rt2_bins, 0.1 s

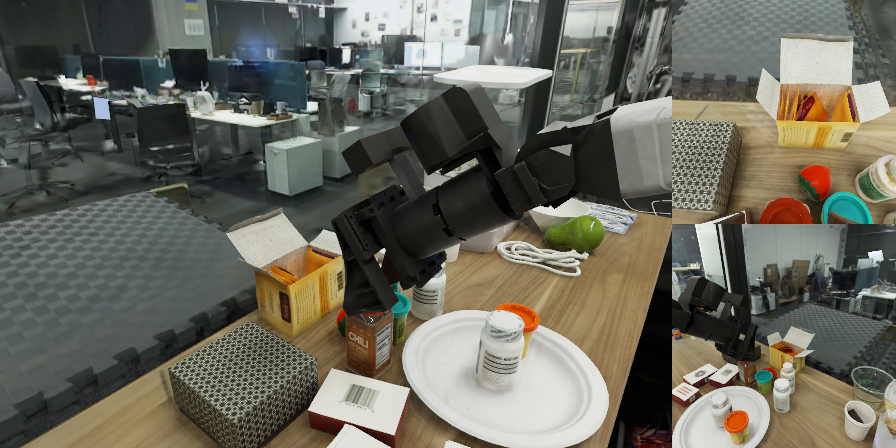R 581 31 105, 80 3 -59, 4 -100 0, 70. Camera 341 381 374, 59 -71 -39, -77 -63 -1

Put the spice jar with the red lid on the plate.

0 129 128 130 127 126 128 40
